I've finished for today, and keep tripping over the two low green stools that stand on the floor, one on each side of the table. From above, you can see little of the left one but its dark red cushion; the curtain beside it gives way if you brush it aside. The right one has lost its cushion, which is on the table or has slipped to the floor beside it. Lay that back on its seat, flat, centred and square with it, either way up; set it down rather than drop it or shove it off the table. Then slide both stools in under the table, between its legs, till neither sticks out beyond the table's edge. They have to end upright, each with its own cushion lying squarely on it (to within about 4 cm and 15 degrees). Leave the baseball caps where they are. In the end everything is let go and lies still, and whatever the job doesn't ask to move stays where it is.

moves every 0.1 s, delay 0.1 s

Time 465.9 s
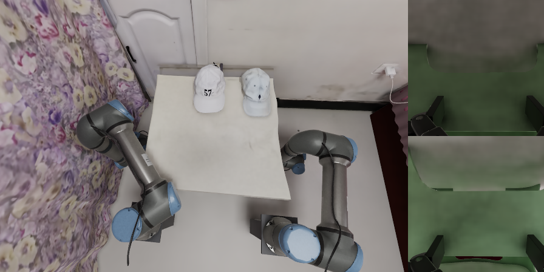C569 R575848342404528509491500400088 L426851353559580495509500600088

hold
hold
hold
hold
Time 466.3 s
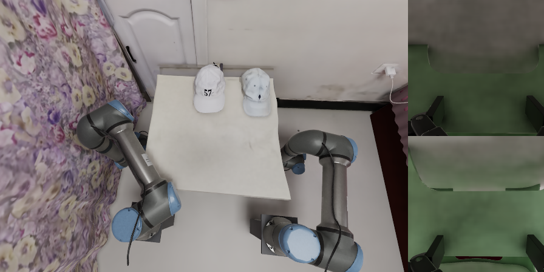C569 R575848342404528509491500400088 L426852352559580495509500600088

hold
hold
hold
hold
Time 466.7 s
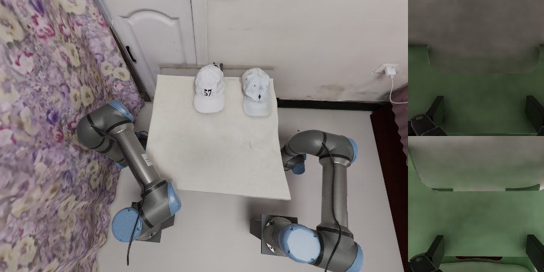C569 R575848342404528509491500400088 L426852352560580495509500600088

hold
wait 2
R508498500 L492498501
R516497499 L483496502
R538492498 L461492504
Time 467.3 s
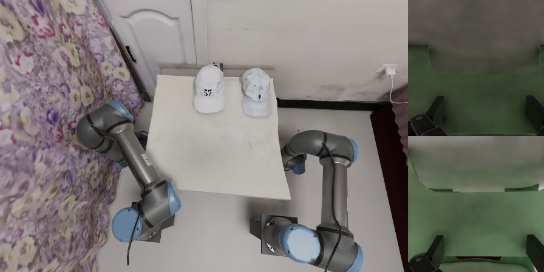C569 R576848341404528509491500400088 L425852352560580494509500600088

R553489498 L445489507
R561480497500500497500 L438480508
R556474497500500495500 L442473507
R547460498500500491500 L452458506500500499500
